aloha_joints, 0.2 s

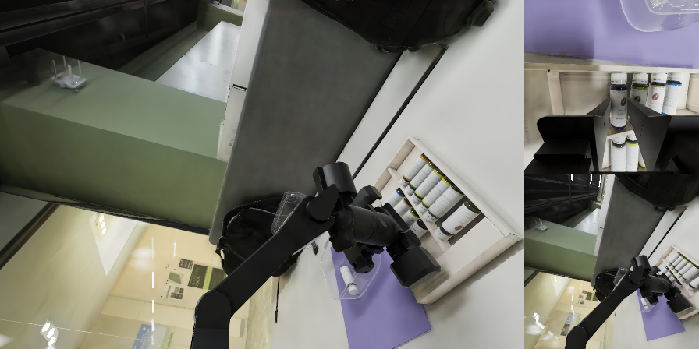R joints -15 145 107 -40 -16 -107, 506 -84 22, 25 22 -94, 96 4 27, 20. Camera 195 -382 390, 78 61 -13, 5 -28 -96
[-0.255, 2.537, 1.860, -0.697, -0.276, -1.872, 0.23]

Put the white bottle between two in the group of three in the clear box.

[-0.255, 2.494, 1.856, -0.734, -0.276, -1.872, 0.15]
